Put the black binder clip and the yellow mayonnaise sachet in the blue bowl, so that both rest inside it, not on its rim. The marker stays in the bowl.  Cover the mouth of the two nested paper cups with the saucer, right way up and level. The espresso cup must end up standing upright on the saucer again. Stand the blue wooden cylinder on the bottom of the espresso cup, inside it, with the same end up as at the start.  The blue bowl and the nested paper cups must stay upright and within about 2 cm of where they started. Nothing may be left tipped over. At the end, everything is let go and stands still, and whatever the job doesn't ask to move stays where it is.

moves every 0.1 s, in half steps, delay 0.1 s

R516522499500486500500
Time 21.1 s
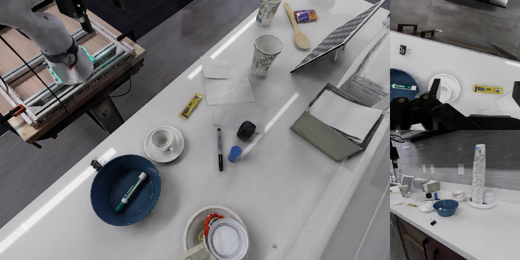C564 R448572352494600496549506587088e353504421

R531544499500472498500
R561584498502446498494
R582616497502428498494
R598640496504408499485
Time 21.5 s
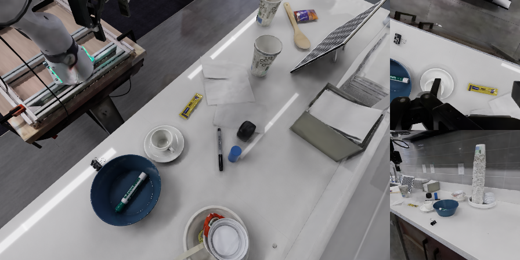C564 R453579352496600495535506593084e355504418

R604652495504396499490
R607654491506386499482
R607652489506380501490
R608650488504380501483
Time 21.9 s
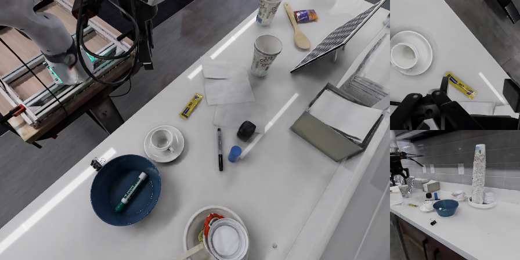C564 R468601353499600496484503599065e367501409

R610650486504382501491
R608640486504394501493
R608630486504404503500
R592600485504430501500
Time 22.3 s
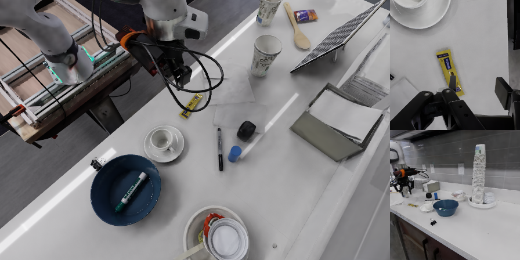C564 R482623353500600498433502574052e385502398

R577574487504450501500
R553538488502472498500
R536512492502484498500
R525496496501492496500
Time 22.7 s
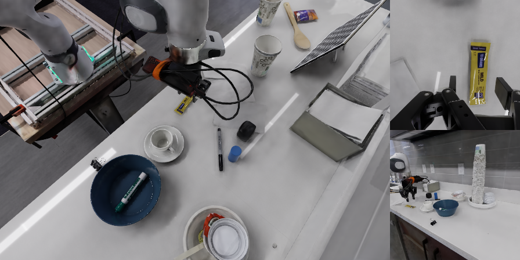C564 R490636351499600499417499555052e399506392

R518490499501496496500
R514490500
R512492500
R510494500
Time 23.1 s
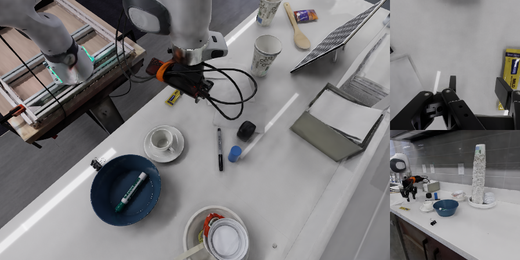C564 R492636351500600499415500553052e400506392

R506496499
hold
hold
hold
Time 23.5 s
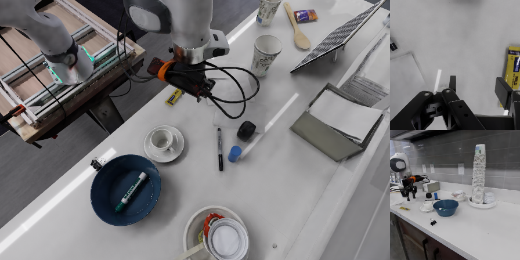C564 R493635351500600500415500553052e400506392

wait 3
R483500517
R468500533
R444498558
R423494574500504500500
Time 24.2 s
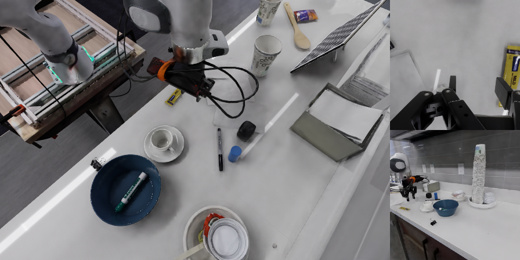C564 R491636354500600500415500552052e399506393

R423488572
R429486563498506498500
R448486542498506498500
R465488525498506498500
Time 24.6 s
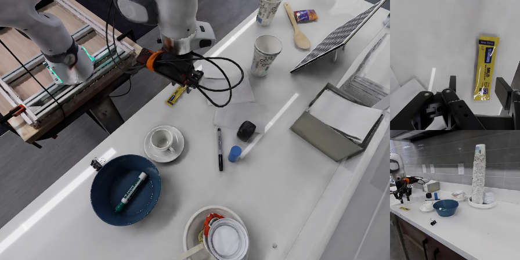C564 R483636362499600501415499552052e393504396

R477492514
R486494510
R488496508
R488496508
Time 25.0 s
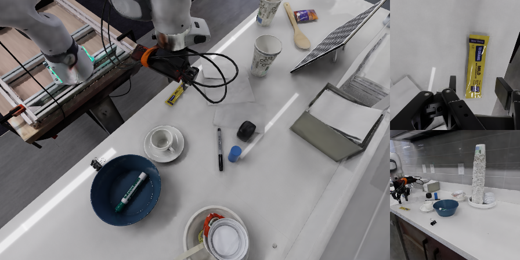C564 R482635363500600501415499553052e390503397

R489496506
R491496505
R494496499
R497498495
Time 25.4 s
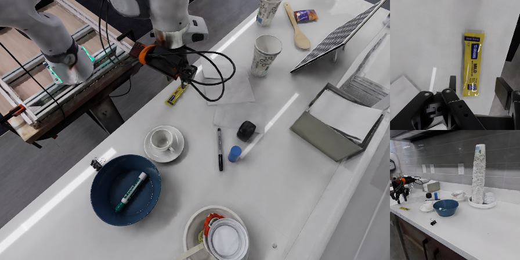C564 R481635364500600501416500554052e389502398

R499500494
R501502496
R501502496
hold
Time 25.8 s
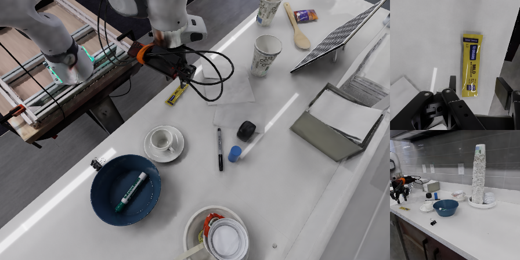C564 R480634364501600500416500555052e388502398

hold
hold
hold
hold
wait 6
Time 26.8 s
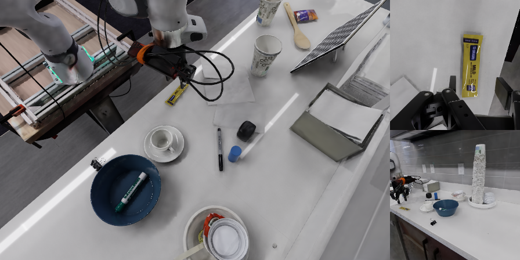C564 R480634364500600500416500554052e388502398

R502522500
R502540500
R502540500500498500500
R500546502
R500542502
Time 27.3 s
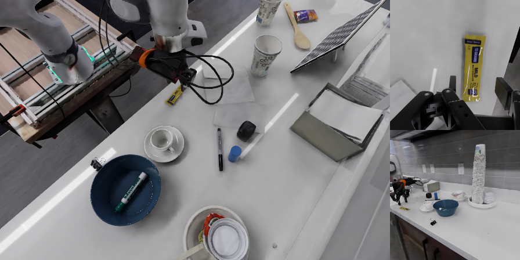C564 R480639364500600500416500554052e392503397

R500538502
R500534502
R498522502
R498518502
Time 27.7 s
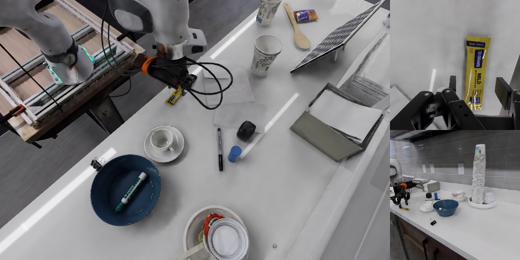C564 R480644364500600500416500554052e395504395

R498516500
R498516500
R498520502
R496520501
